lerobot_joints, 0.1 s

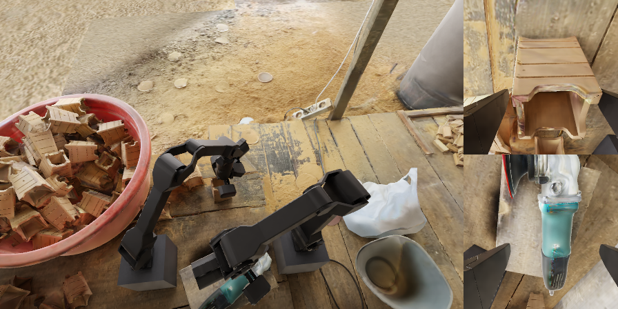R joints 109 83 57 -65 0 167, -76 -39 262, 0 -1 -100, -85 -53 1, 86. L joints -46 136 90 -53 -6 34, 279 -4 108, -4 18 -98, -99 -17 1, 86. Camera -192 -24 1009, 56 -4 -83, -10 -99 -2
{"right_j1.pos": 108.6, "right_j2.pos": 83.5, "right_j3.pos": 57.2, "right_j4.pos": -64.6, "right_j5.pos": -0.5, "right_j6.pos": 166.7, "right_grip.pos": 100, "left_j1.pos": -46.2, "left_j2.pos": 135.7, "left_j3.pos": 89.8, "left_j4.pos": -53.1, "left_j5.pos": -5.8, "left_j6.pos": 33.9, "left_grip.pos": 100}

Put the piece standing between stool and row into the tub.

{"right_j1.pos": 108.6, "right_j2.pos": 83.5, "right_j3.pos": 57.2, "right_j4.pos": -64.6, "right_j5.pos": -0.5, "right_j6.pos": 166.7, "right_grip.pos": 100, "left_j1.pos": -46.2, "left_j2.pos": 135.7, "left_j3.pos": 89.8, "left_j4.pos": -53.1, "left_j5.pos": -5.8, "left_j6.pos": 34.0, "left_grip.pos": 98}
